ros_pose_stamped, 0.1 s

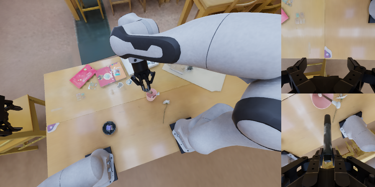R 289 -107 298, -67 -6 -74, -30 -89 33, 18. L 317 497 340, 0 -1 -100, -100 1 0, 85. Camera 89 -1 862, 30 -11 -95, -33 -95 1
right_pose: {position: {x: 0.2889, y: -0.1073, z: 0.2981}, orientation: {x: 0.911, y: -0.203, z: -0.343, w: 0.107}}
right_gripper: {position: 0.0184}
left_pose: {position: {x: 0.3170, y: 0.4972, z: 0.3403}, orientation: {x: 0.704, y: -0.710, z: 0.003, w: 0.003}}
left_gripper: {position: 0.0850}

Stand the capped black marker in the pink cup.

right_pose: {position: {x: 0.3289, y: -0.1460, z: 0.2913}, orientation: {x: 0.903, y: -0.111, z: -0.413, w: 0.034}}
right_gripper: {position: 0.0001}
left_pose: {position: {x: 0.3170, y: 0.4970, z: 0.3403}, orientation: {x: 0.704, y: -0.710, z: 0.003, w: 0.003}}
